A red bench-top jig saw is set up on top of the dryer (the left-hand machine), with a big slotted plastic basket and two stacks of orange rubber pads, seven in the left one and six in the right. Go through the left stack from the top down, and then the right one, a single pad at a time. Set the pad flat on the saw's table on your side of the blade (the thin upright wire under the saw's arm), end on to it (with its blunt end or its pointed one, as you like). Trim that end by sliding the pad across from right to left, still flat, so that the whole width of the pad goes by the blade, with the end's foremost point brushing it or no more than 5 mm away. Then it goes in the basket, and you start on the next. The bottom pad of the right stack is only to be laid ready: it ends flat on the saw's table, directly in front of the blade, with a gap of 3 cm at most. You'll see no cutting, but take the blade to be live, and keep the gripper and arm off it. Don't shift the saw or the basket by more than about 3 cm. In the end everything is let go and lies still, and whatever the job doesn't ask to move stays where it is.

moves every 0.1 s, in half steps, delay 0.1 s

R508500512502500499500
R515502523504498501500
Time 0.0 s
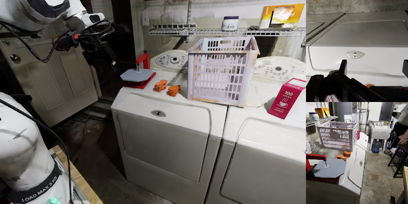C531 R454556398533594507418525552088e377483288

R537504558511496501500
R559506589517496501500
R587510623522494504500
R606510646524494505500
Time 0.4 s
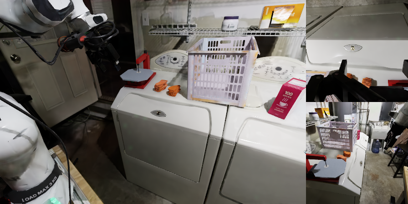C531 R457556405534593514418522552088e380480292

R619512661525494507500
R624514671527492507500
R625516674527492509500
R623516677527492509500
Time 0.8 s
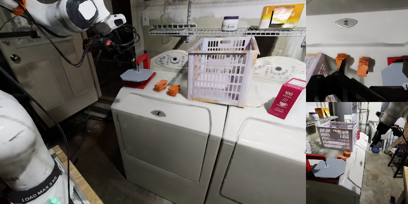C531 R471558426531591528416513553088e393473308

R614514667525494507500
R607510657524494505500
R585506623520496505500
R566502593515496502500
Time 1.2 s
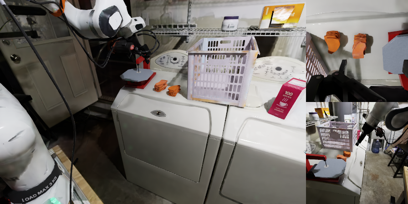C531 R485560448528587540414503552088e409470325

R544496558509498502500
R528490534506498500500
R518488518
R513486511
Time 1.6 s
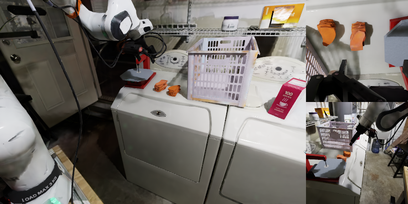C531 R491562456526586543414500552088e416471333

R513488509
R512490507
R510492505
R507496504
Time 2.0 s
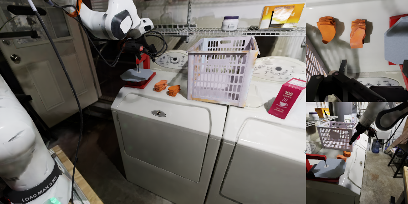C531 R491561456526586544414500551088e417472333

R505500503
hold
hold
hold
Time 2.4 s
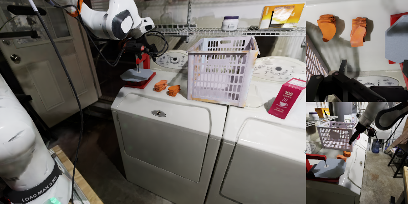C531 R492560457526585545414500551088e417472333

hold
hold
hold
R506508507500504500462
R512518513500506500462
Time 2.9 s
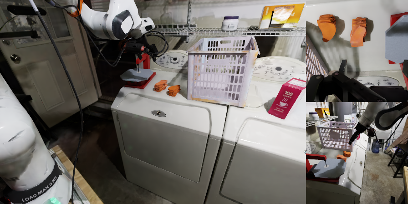C531 R492560457526585545414500551087e417472334

R533546534500518500465
R550572552499528498474
R566606571499538498483
R576628584500542500493
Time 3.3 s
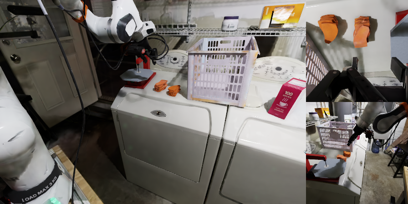C531 R496566460530585543418501557053e422474339

R566638579501534502500
R554636572502526501500
R534606555502518499500
R521576538501512498500
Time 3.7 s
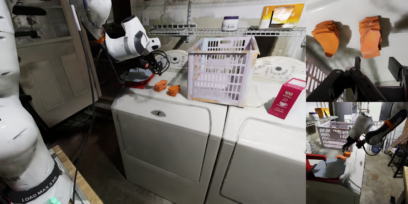C531 R505586469535586537427500569050e433481353

R509536524501508498500
R504508515503506497500
R502494508
R501490504
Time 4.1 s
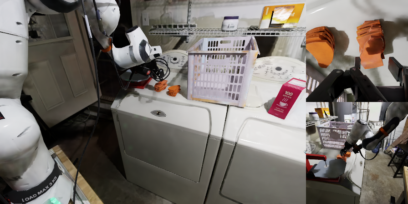C531 R507594472536586536429500571050e437486359

R498494501
R496494501
R496496501
R496496499
